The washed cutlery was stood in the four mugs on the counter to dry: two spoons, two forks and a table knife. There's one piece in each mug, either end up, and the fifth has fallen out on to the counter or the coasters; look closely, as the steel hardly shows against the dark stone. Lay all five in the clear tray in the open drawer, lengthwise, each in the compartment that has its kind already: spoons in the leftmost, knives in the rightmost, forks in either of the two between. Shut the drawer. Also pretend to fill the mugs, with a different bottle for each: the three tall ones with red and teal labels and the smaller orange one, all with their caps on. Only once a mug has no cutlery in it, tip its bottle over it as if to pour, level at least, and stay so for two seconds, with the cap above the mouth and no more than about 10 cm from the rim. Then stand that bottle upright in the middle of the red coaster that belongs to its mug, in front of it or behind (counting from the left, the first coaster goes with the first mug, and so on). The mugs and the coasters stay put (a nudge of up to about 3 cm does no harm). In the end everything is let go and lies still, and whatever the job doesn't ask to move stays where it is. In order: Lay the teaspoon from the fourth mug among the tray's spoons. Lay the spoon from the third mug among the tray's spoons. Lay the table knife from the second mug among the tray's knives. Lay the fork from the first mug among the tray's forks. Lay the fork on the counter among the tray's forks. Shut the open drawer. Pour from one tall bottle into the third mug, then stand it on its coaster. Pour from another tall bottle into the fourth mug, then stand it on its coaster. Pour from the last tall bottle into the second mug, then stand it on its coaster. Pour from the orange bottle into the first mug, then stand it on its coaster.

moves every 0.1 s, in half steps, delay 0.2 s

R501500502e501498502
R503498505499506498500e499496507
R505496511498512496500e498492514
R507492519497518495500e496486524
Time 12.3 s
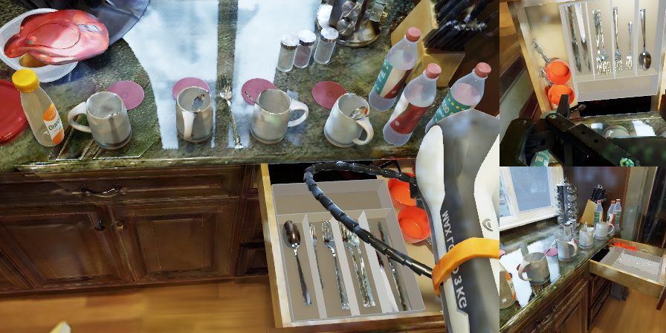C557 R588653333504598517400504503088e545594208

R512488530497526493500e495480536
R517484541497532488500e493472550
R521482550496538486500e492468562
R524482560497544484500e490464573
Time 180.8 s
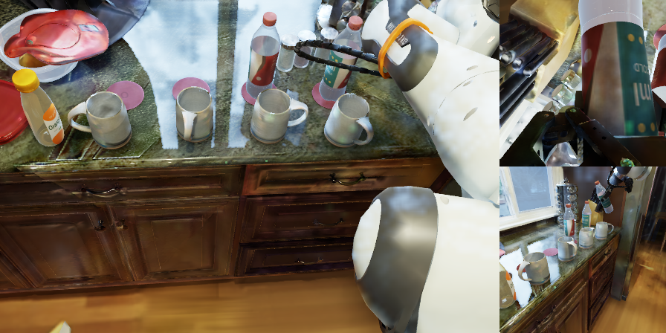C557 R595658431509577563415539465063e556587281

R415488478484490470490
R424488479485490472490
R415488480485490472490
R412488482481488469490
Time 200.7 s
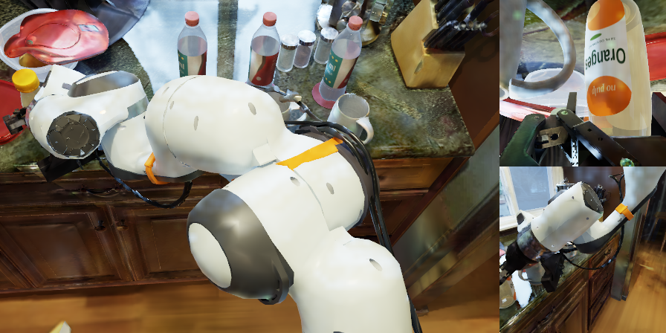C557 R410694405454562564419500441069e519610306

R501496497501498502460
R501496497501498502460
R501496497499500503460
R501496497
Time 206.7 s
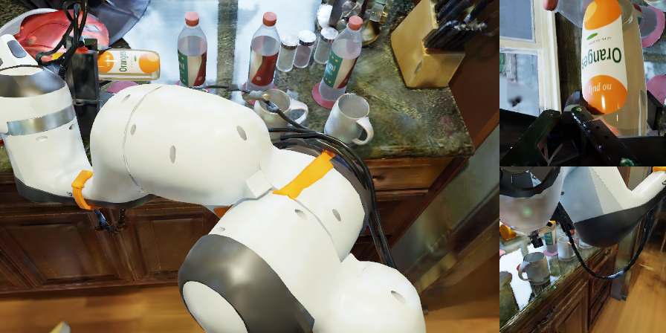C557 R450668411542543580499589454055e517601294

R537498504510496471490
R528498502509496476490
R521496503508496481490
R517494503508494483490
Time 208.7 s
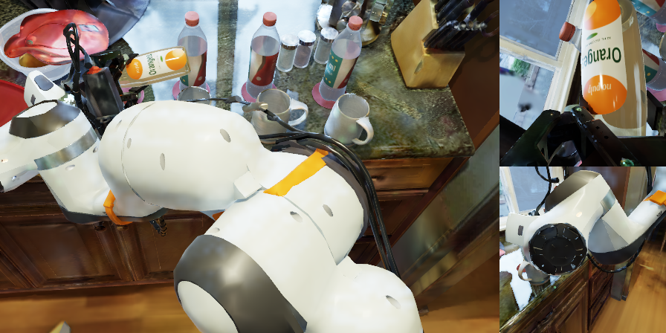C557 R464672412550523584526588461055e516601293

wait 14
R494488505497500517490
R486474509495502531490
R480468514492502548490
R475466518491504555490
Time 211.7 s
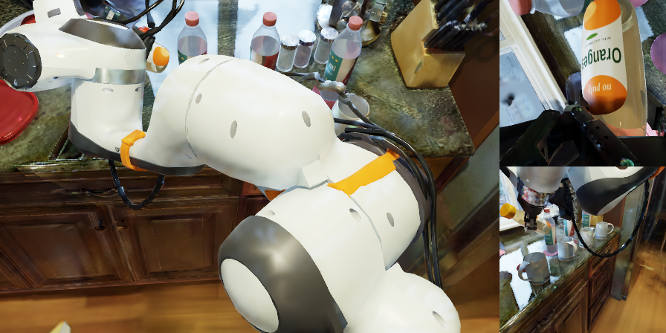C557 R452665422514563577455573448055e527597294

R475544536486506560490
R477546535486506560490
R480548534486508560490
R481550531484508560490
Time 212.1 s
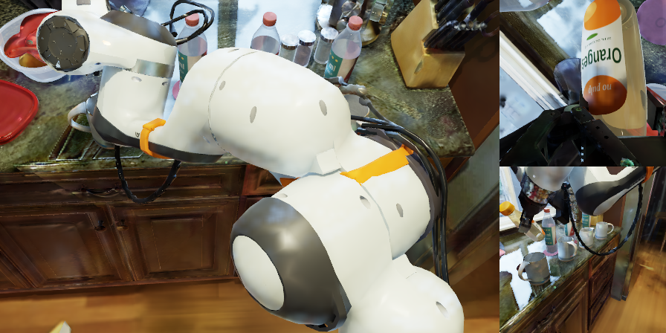C557 R449669427496567574437555446055e530598297

R481552531484508560490
R481554531484506560490
R484558532484506560490
R487560533484506560490
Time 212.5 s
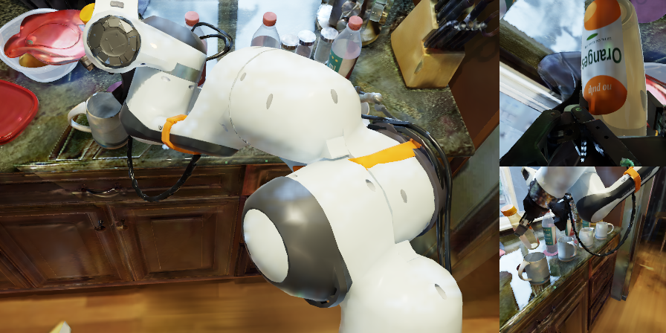C557 R448674431478568570424533444055e534602303

R490560529486506551490
R491556524489506538490
R491548522492506526490
R488532521495506518490
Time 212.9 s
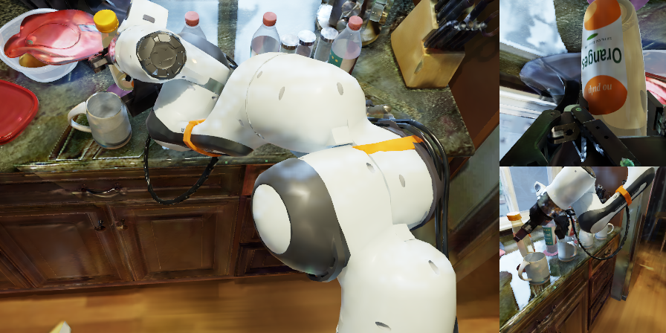C557 R447682433461564567418510443055e536607309

R487524519497506512490
R487520519499506507490
R491522518498504505490
R491526518498504505490
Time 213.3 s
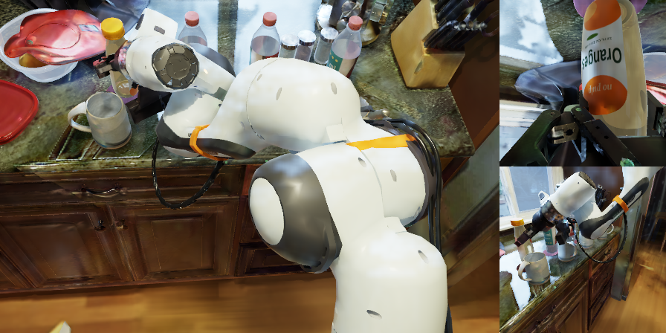C557 R447687434457562565417502444055e536610312

R493528519498504505490
R493528519500504504490
R493522519500504504490
R491516518500504504490
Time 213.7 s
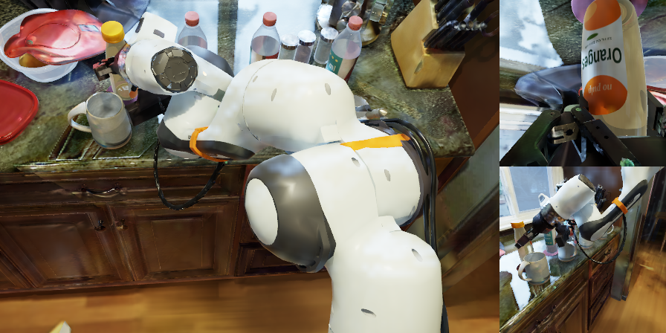C557 R446689434457563565417502444055e535610312

R491512518500504504490
R491510518500504504490
R493510519500504504490
R493510519500502504490
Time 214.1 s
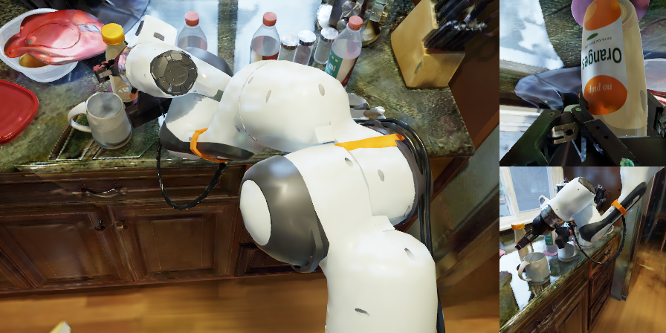C557 R446690434458563565417502444055e534611312

R494510516
R494508512
R496504506
hold
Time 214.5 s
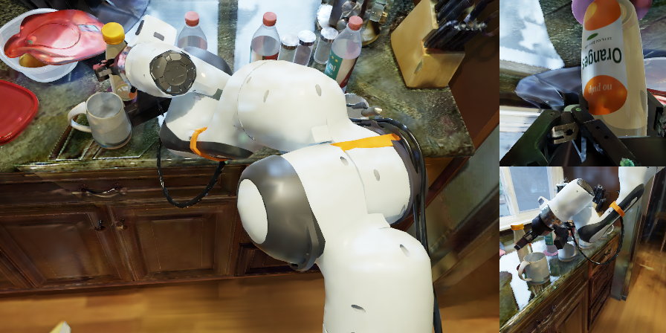C557 R446691436457562566416501445055e533612313

hold
R501496497
R500498496
R500498496
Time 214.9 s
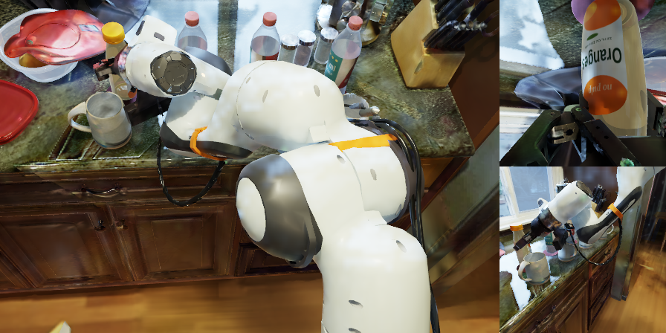C557 R445692437457562566416500445055e533614314

R500500496
R502500495
R503500496
R503500496
R503508492
R503514488
R503514488
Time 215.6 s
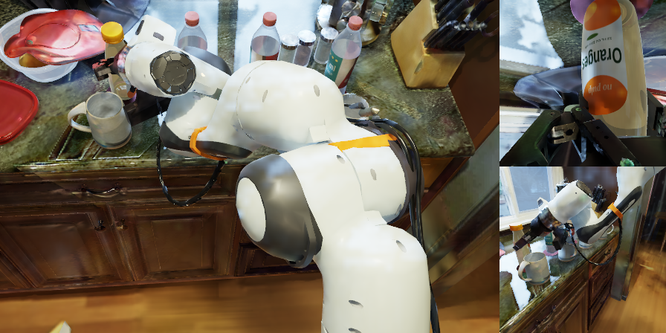C557 R445692437457561566416500445055e533614314

R505510491
R506504493500502500534
R506502495500502500534
R507500497500502500534
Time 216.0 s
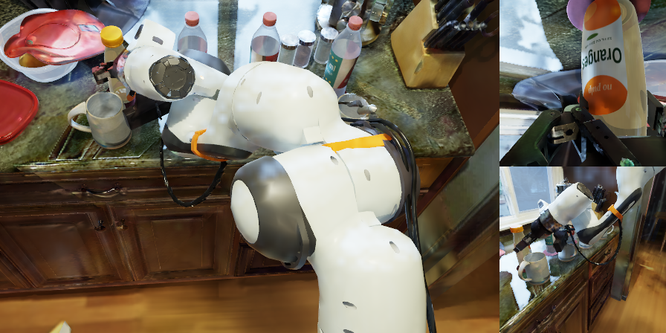C557 R445693436457562566416500445055e532614314

R507500497499500498525
R505498497499500498515
R505498497499500498505
R505500497
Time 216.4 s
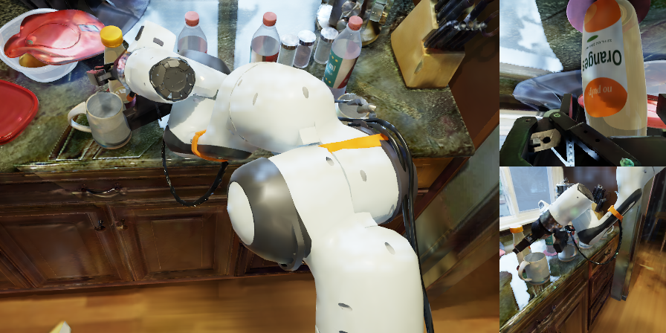C557 R445693435457561566416500445086e531614314

R505502497
R505502497
R504502498
hold
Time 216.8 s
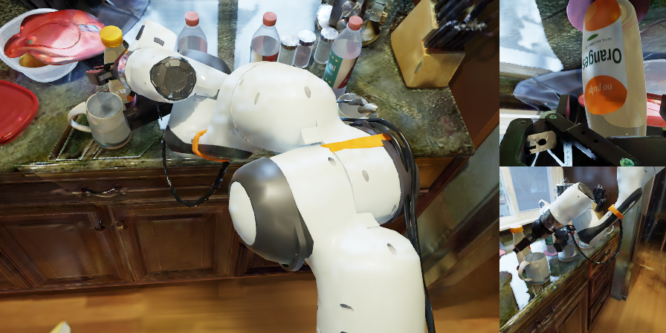C557 R445693435457561566416499445088e531613314

hold
hold
R512482483
R526464461
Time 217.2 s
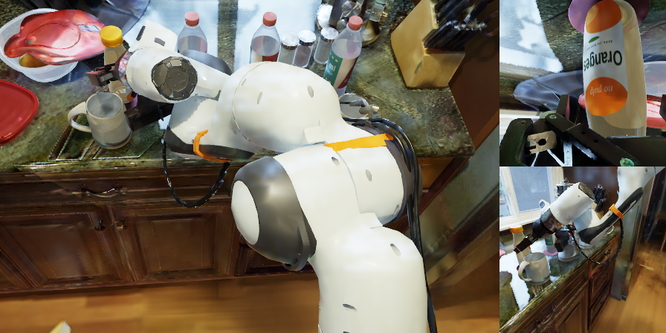C557 R446693435457562566417500445088e532613313

R541444441
R551430425
R556418418
R557412415
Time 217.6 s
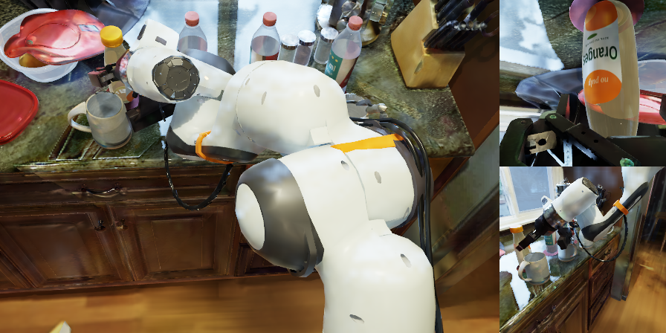C557 R448689431458562566417501445088e534608309

R549402421
R544396430
R534430451
R526462470
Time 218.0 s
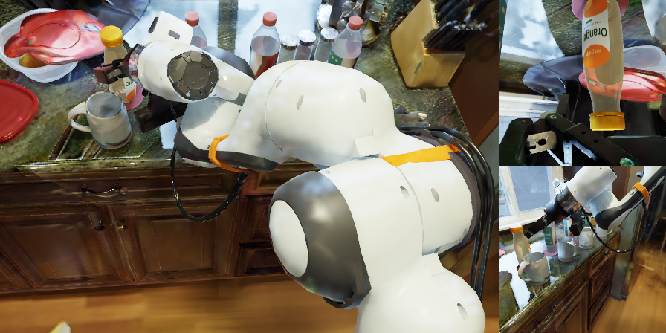C557 R454677422457561566416500445088e540598300

R516488486
R509496500
R506492508
R503488512
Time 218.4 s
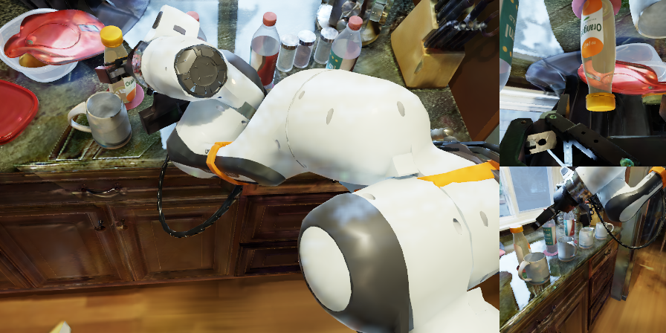C557 R457669415458563565417501445088e545592291

R502486513
R498486510
R495486509
R494490507
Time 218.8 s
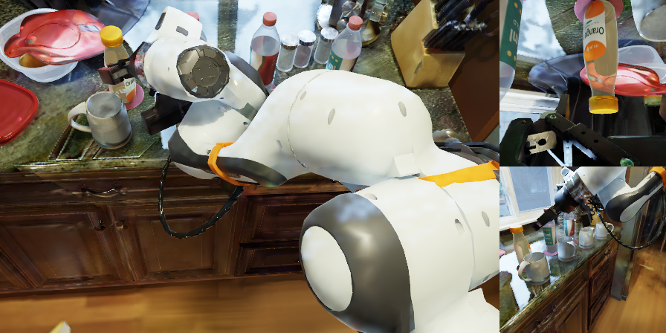C557 R458669415458563565416501445088e545592291

R495494504
R496498502
R496500500
R496502500
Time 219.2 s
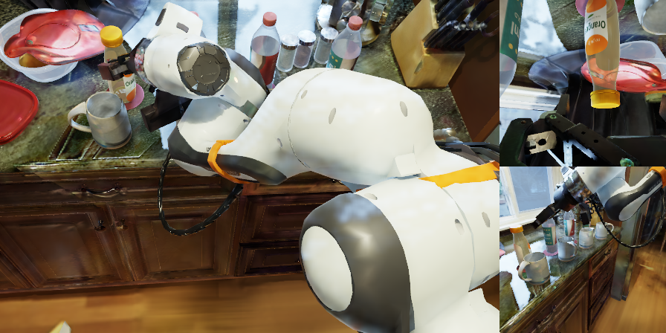C557 R458668416458562566416501446088e545592291

R496502500
hold
hold
R498504501
R498504501
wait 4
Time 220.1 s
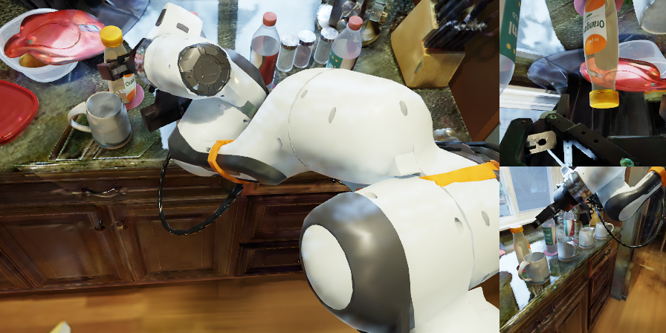C557 R458668416457562566416500445088e545592291

hold
hold
hold
hold
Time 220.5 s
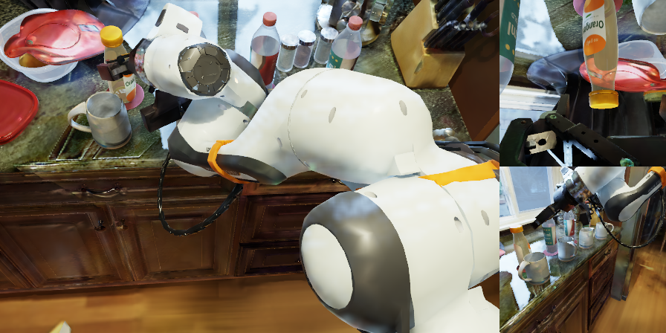C557 R458668416457562566416500445088e545592291

done
